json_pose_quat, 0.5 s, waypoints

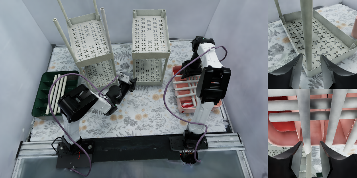R 372 -323 113, -2 1 -100, -100 0 2, 31. L 367 -22 121, 85 -52 5, -52 -85 -1, 34. Camera -173 -25 929, 49 0 -87, -4 -100 -2
{"right": {"position": [0.372, -0.323, 0.113], "rotation": [0.004, 0.706, -0.708, -0.014], "gripper": 0.031}, "left": {"position": [0.367, -0.022, 0.121], "rotation": [0.195, 0.662, -0.188, 0.699], "gripper": 0.034}}

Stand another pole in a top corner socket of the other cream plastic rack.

{"right": {"position": [0.380, -0.324, 0.085], "rotation": [-0.005, 0.702, -0.712, 0.002], "gripper": 0.030}, "left": {"position": [0.395, -0.037, 0.125], "rotation": [0.198, 0.661, -0.189, 0.699], "gripper": 0.030}}
